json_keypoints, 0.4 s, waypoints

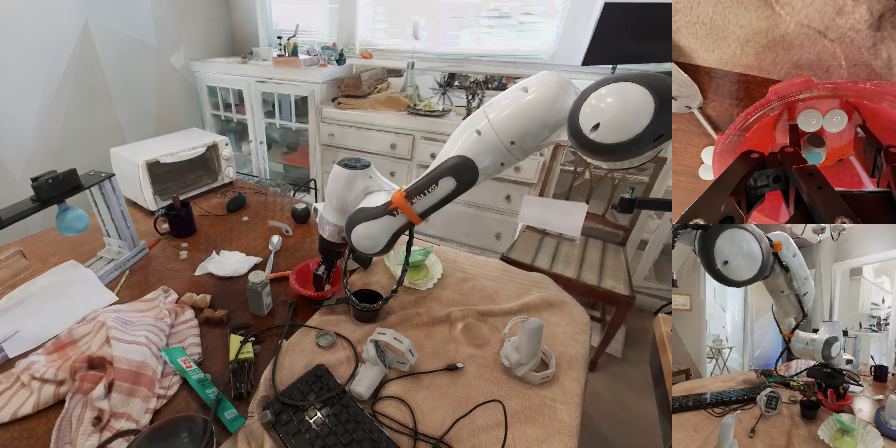R 787 -48 28, 21 4 -98, -18 98 0, 46. Camera 386 533 625, 45 -73 -51, -85 -52 -1
{"arm": {"points": [761.5, -52.7, 145.6, 792.8, -80.4, 28.4, 781.2, -15.7, 28.4]}}

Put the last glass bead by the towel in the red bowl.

{"arm": {"points": [763.3, -39.2, 187.6, 795.0, -66.5, 70.5, 782.5, -2.4, 70.3]}}
